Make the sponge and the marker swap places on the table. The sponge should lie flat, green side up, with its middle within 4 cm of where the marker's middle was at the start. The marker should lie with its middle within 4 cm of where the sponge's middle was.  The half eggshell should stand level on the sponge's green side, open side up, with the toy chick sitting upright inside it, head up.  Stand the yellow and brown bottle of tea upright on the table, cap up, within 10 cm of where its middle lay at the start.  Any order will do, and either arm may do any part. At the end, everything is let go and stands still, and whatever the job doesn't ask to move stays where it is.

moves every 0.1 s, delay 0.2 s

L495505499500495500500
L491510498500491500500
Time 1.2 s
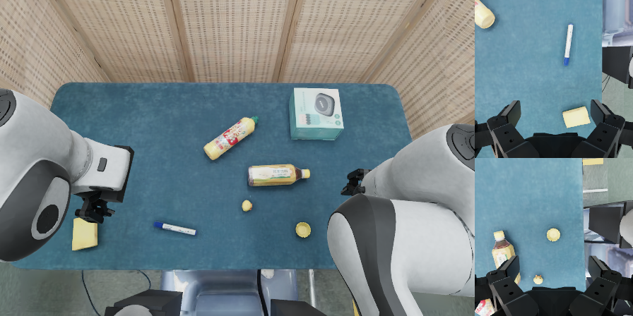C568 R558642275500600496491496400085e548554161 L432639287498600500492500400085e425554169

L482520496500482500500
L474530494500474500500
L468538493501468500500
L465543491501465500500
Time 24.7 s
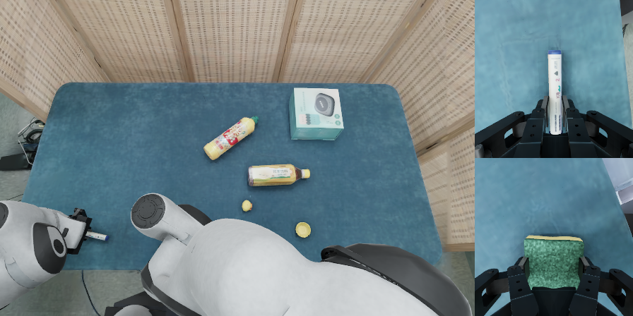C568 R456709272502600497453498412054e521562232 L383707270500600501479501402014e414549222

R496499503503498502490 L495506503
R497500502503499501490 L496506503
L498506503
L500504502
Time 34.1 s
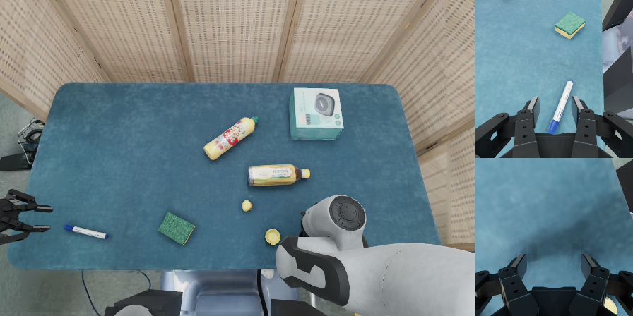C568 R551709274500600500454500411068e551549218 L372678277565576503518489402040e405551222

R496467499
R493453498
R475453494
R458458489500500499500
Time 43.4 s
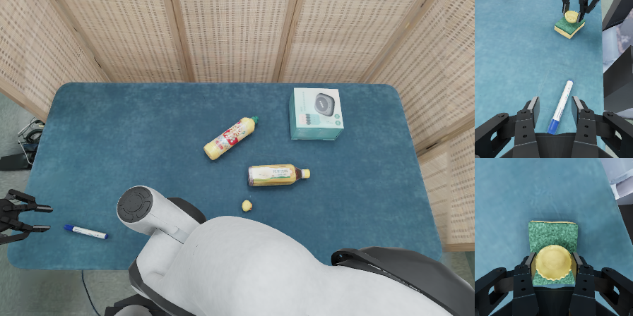C568 R451703274501600498454498411042e523560231 L372678277564576503518489402040e405551222

R500498500
R501498500
R501498499
R501498499
R501498499
R501498499
R501498499
R501498499
R501498499501500500524
R501498499501500500524
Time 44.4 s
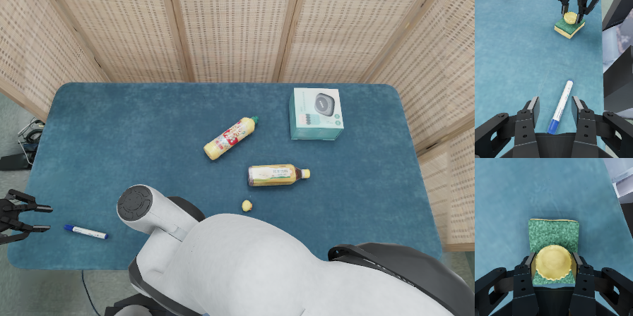C568 R451703275500600498454498411042e523561232 L372678277564576503518489402040e405551222

R501498499501500500524
R502498499500500500517
R502489499500500500507
R502480499
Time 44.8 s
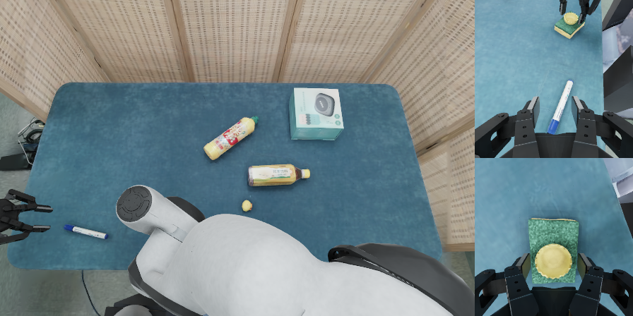C568 R450703275500600498454499411067e523560231 L372678277564576503518489402040e405551222

R518469503
R534462505499502499500
R556467510498504499500
R571475513498504499500
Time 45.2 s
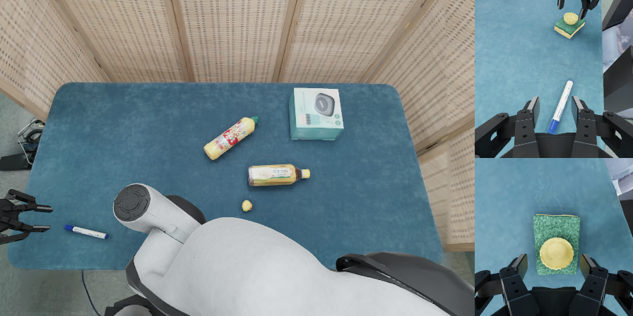C568 R454695278500600501452500412066e527557227 L372678277564576503518489402040e405551222

R580487514498504499500
R583495513498505499500
R581500514498505500500
R578502515498505501500
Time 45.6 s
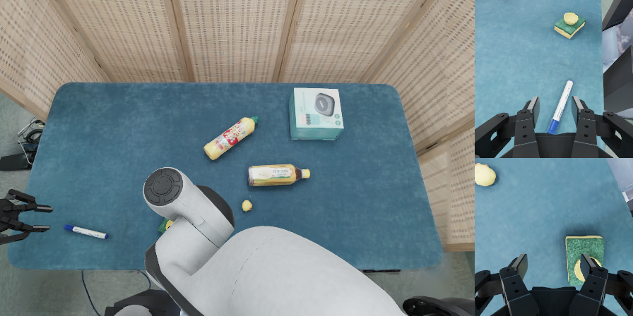C568 R476691285502600501446502416066e535552220 L372678277564576503518489402040e405551222

R573503516499504502500
R570503516499504503500
R556503513500503503500
R544502509500502503500
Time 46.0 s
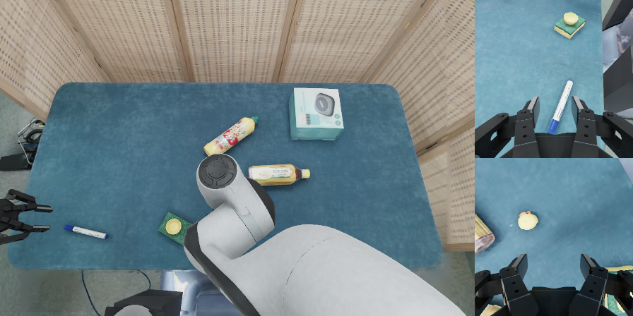C568 R499692291502600500440502420066e540550217 L372678277564576503518489402040e405551222

R525501503
R510500499
R502500497
R499500497
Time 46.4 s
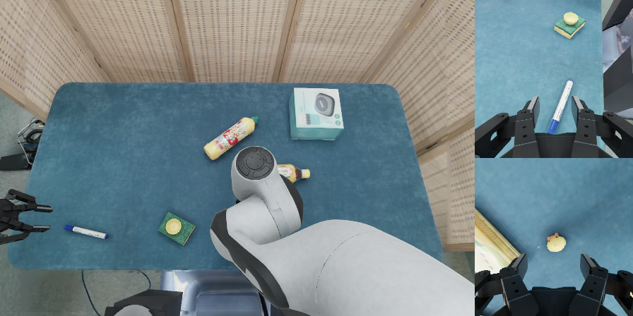C568 R508692294502600501438502421066e542550217 L372678277564576503518489402040e405551222

R499500497
R499501497499498502500
R499501498
hold
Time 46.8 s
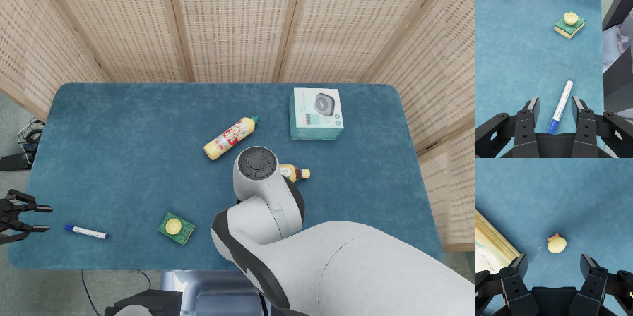C568 R507692293501600500439501421066e542549217 L372678277564576503518489402040e405551222

hold
hold
hold
R500512499500500500492
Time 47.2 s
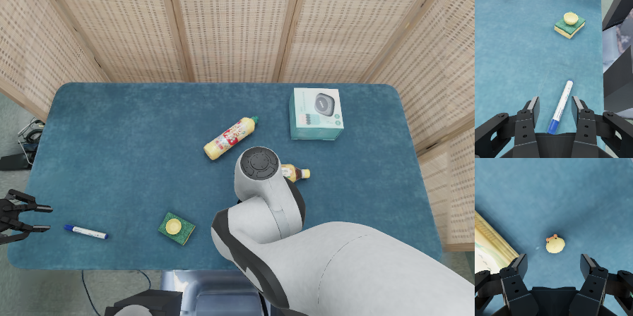C568 R507692293500600500440500420066e542549217 L372678277564576503518489402040e405551222

R500521499500500500492
R499528499500500500495
R499526500
R499526502
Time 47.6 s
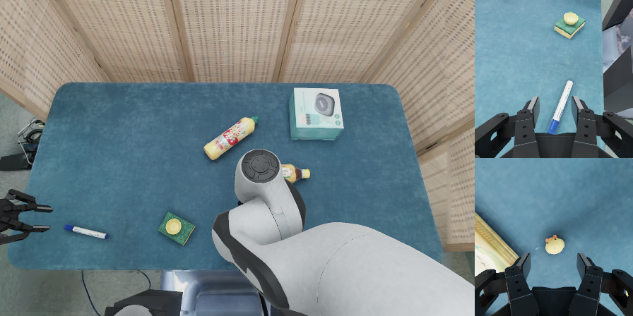C568 R507694292499600501440500420058e542550218 L372678277564576503518489402040e405551222

R500524504
R501523504
R501521505
R502520505
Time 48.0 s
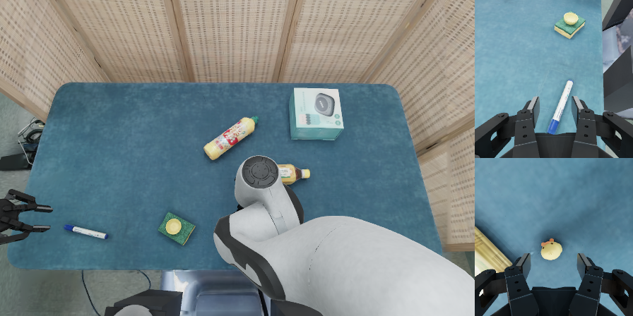C568 R507700291498600500441499419058e541552223 L372678277564576503518489402040e405551222

R502519506
R501518506
R501518506
R500515506
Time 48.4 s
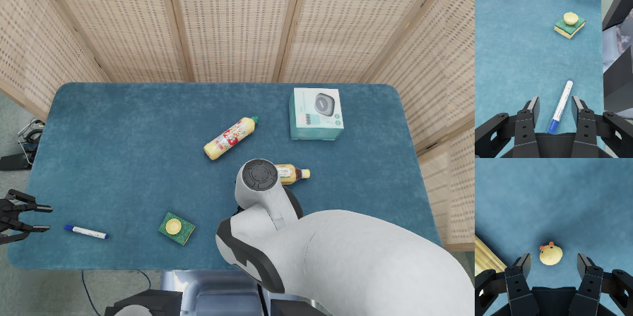C568 R507703291498600500441499419058e541553225 L372678277564576503518489402040e405551222

R499513506
R499510506
R499509507
R499508507
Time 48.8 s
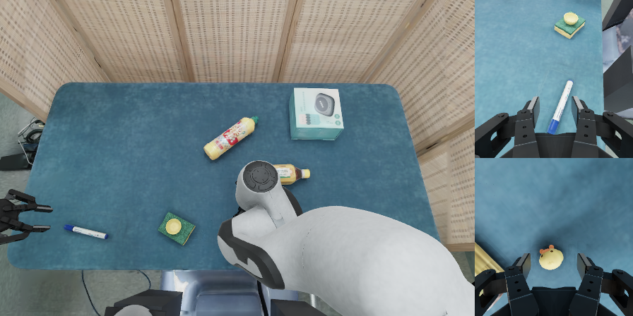C568 R508705291498600500441499419058e541554227 L372678277564576503518489402040e405551222

R499508507
R498508506
R498506505
R498504503
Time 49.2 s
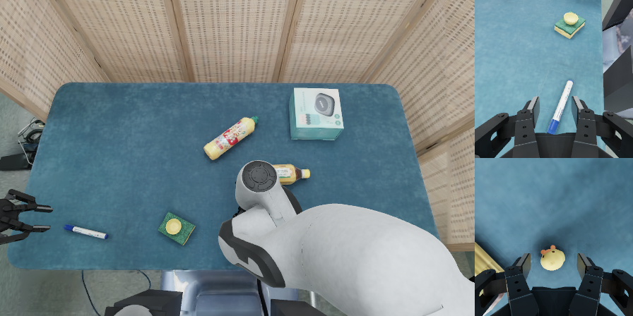C568 R508706292500600500440500420058e540554229 L372678277564576503518489402040e405551222

R499501502
hold
R501498500
R501498499
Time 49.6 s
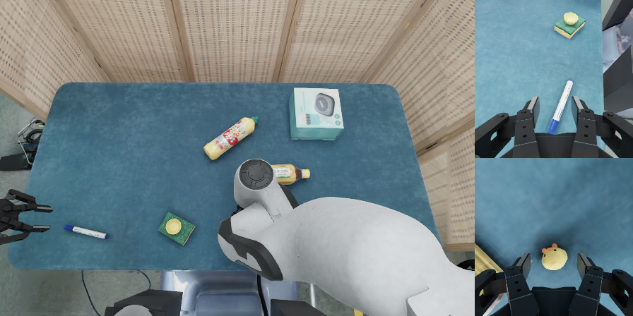C568 R507707293500600500440500420058e540555231 L372678277564576503518489402040e405551222

R501498499
R501498499
R501498499
R501498499
R501498499
R501498498
R501498499500500500460
R501498498500500500460
R501497498500500500460
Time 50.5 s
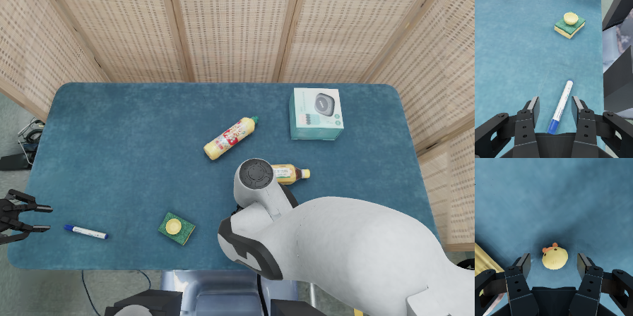C568 R507707293500600500440500420050e540555231 L372678277564576503518489402040e405551222

R501497498500500500460
R501498498499500500465
R501499497499500500471
R501490497499500500471
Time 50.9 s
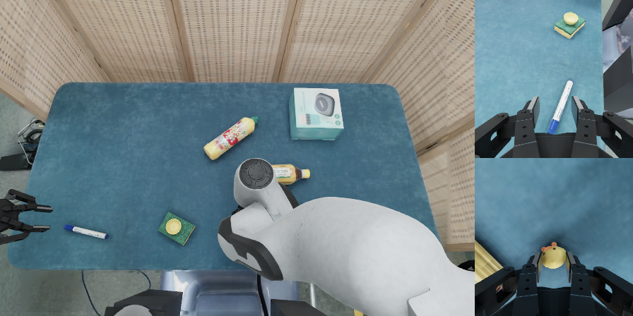C568 R507707293500600501440500420029e540555230 L372678277564576503518489402040e405551222

R501482497499500500471
R494464496
R486450493
R468449487
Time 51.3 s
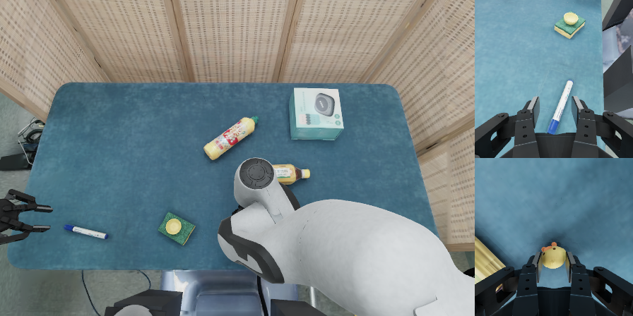C568 R506702293500600501439501421029e540553225 L372678277564576503518489402040e405551222

R452453482
R439466478499498500490
R430477476
R426486477498500501490
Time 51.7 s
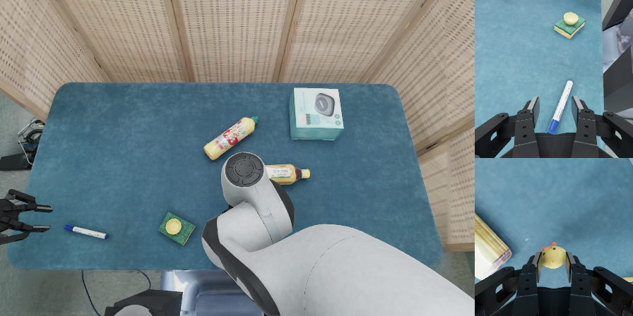C568 R496690289501600502441502419029e540550216 L372678277564576503518489402040e405551222

R425491479
R425494481497500501490
R424497482496500500490
R426502484496500500490
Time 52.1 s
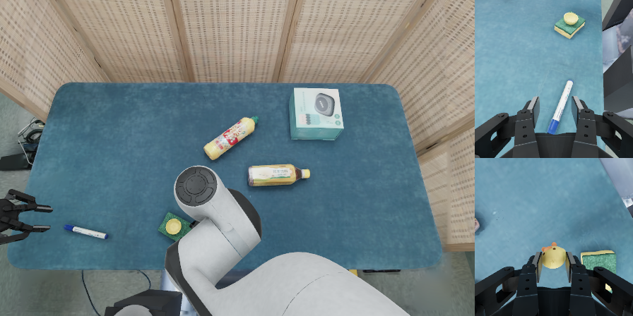C568 R476684281500600503442502419029e537549212 L372678277564576503518489402040e405551222

R427506486497500499490
R444515492497500499490
R459523496497500499490
R476522501496501499490
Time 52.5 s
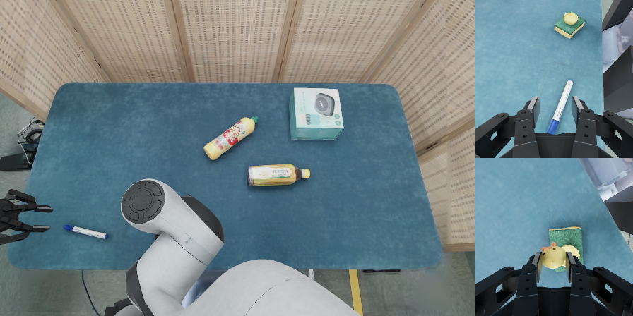C568 R456682275499600503443502418029e533551215 L372678277564576503518489402040e405551222

R486517504497501499490
R489511506
R491507506
R491505506
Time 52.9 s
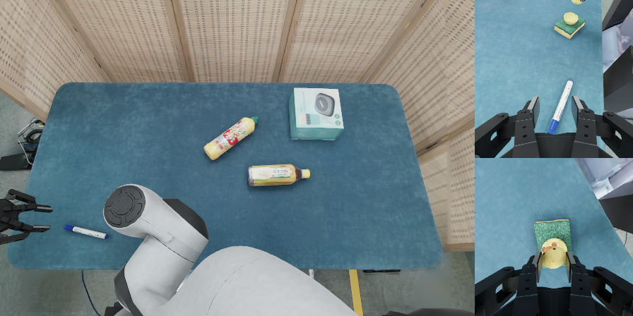C568 R452687274500600501443501418029e529553219 L372678277564576503518489402040e405551222

R492505506
R493505504
R495505503
R498503501
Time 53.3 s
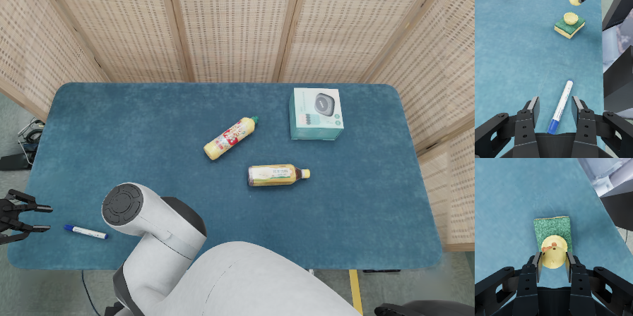C568 R451687275500600501443501418029e528554221 L372678277564576503518489402040e405551222

hold
hold
R502498500
R502498500
